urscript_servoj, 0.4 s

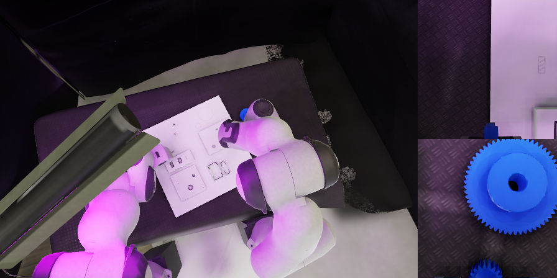R joints 8 24 -13 -146 26 168 7, 427 -329 23, 0 0 -100, 14 -99 0, 31. L joints -31 11 10 -151 -5 161 21, 399 108 84, 0 0 -100, 14 -99 0, 9. Camera 194 -61 1257, 20 -7 -98, -32 -95 0
servoj([0.1387, 0.4169, -0.2298, -2.5521, 0.4608, 2.9375, 0.1265]) # right
rq_move(155) # right
servoj([-0.5451, 0.1859, 0.1764, -2.6391, -0.0959, 2.8186, 0.3719]) # left
rq_move(227) # left

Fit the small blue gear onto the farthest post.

rq_move(152) # right
servoj([-0.6126, 0.1989, 0.1386, -2.6193, -0.0883, 2.8160, 0.2610]) # left
rq_move(255) # left
